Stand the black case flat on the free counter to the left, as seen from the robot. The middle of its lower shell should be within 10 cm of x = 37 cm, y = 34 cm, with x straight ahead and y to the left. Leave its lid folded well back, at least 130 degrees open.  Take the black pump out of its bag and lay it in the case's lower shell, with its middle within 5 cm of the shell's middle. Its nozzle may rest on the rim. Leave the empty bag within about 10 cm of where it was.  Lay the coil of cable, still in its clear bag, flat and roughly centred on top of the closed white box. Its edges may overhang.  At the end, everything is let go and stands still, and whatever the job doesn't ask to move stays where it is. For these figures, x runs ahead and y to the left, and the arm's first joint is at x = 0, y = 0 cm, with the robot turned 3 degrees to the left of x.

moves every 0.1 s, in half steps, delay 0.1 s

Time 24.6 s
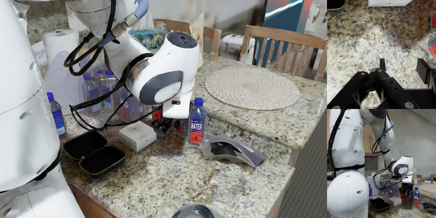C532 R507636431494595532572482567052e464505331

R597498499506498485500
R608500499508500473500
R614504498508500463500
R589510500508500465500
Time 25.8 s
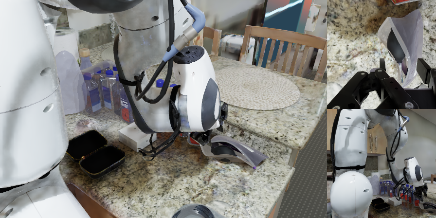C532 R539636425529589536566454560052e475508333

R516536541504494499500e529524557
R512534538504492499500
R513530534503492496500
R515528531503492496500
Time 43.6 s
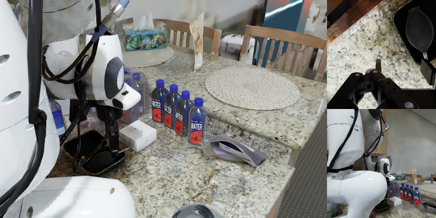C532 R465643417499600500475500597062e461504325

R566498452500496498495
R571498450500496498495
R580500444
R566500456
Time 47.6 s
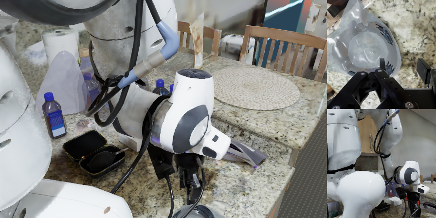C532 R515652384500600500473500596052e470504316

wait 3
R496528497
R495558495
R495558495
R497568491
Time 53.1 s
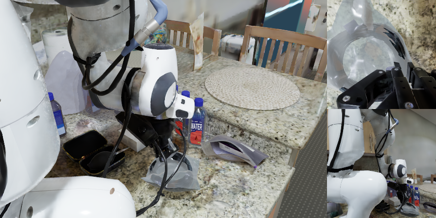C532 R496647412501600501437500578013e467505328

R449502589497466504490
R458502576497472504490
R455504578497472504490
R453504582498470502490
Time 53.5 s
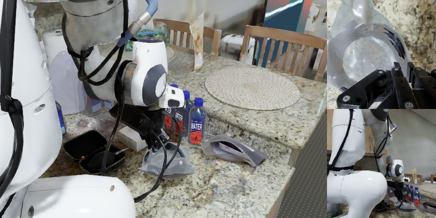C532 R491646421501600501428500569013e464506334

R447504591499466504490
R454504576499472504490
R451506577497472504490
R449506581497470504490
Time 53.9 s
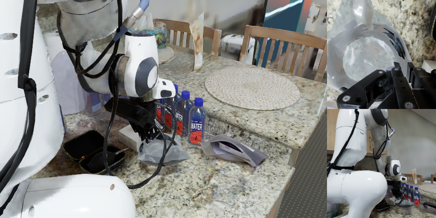C532 R485646432502600501418501557013e462509342

R443504592497466504490
R451504577499474504490
R449506581499472504490
R446506583499470506490
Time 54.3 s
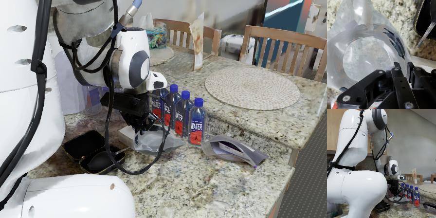C532 R479646442502600501411502545013e459511348

R439504592499466506490
R447504577499472506490
R447506579497472506490
R444506582497470506490
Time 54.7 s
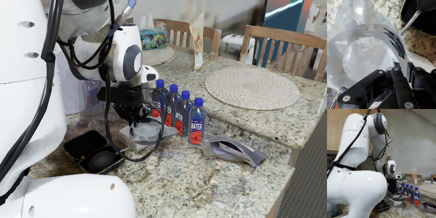C532 R473646452502600501405502532013e457515354

R439506592499466506490
R449506577499472506490
R455526568499476506490
R460546559499480506490
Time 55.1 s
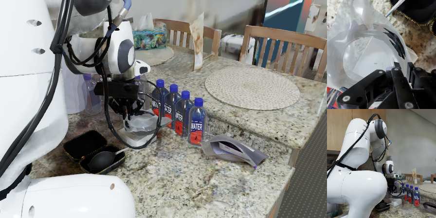C532 R467646461503600501402502520013e456518360

R468556546499484506490
R475560532499490508490
R481544527501494508490
R484528524503496507490
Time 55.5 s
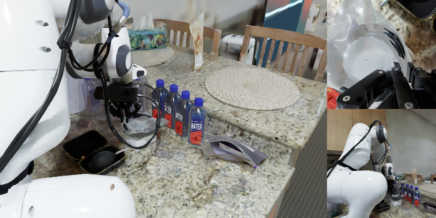C532 R465652464503600498401503513013e455522365

R484512524505496507526
R480504523505496507526
R480500523505496507525
R481500519505496507516
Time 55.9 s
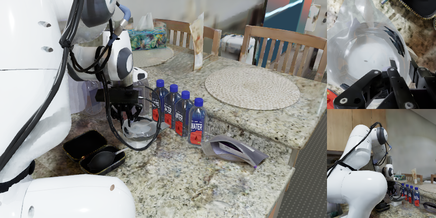C532 R465654465503600498401503513032e455524367

R484456514503498507530
R486410510503498507524
R487368504501498506540
R487340494499498506535
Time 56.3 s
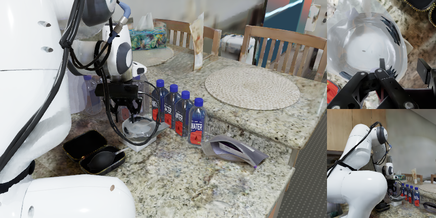C532 R464645469501600500401501512062e455522364

R488378488499498504525
R490430484498498502516
R493478483496498499507
R494508485
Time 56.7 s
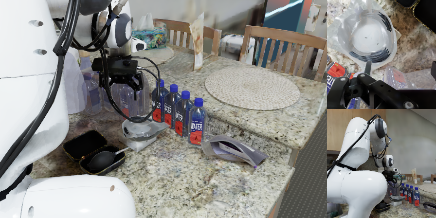C532 R464628469499600502401499512087e456517358

R494514487
R494512489
R495510491
R497504495
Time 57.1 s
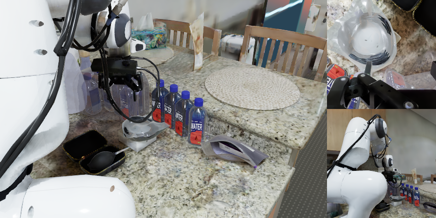C532 R463630467500600500401500511087e456517358

hold
hold
hold
hold
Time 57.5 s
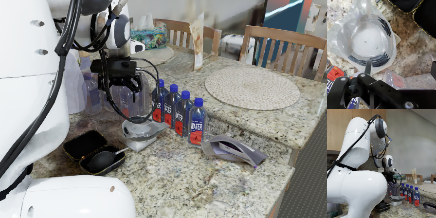C532 R463631467500600500401500511087e456517358

hold
hold
hold
hold
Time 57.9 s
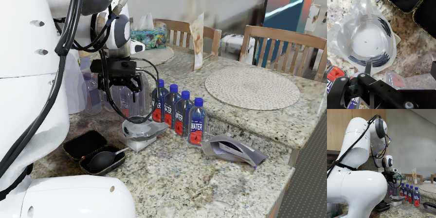C532 R463631467500600500401500512087e456517358

hold
hold
hold
hold
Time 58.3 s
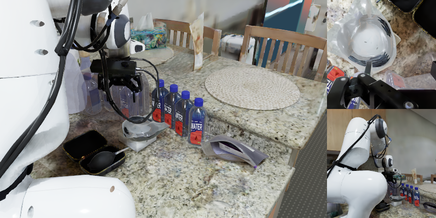C532 R463631467500600500401500512087e456517358

hold
hold
hold
hold
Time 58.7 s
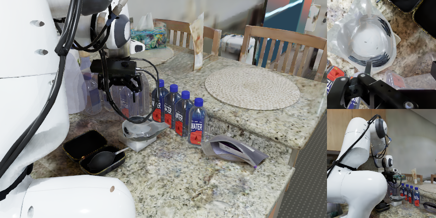C532 R463631467500600500401500512087e456517358

done
